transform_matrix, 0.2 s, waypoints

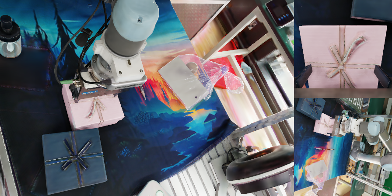R 559 -139 101, 0 0 -100, -6 -100 0, 111. Camera 798 -377 761, -24 50 -83, 38 84 39
matrix: 0.998 -0.063 0.001 0.559 -0.063 -0.998 0.002 -0.139 0.001 -0.002 -1.000 0.101; gripper: 0.111

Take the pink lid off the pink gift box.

matrix: 0.999 -0.053 0.002 0.559 -0.053 -0.999 -0.005 -0.139 0.002 0.005 -1.000 0.099; gripper: 0.070
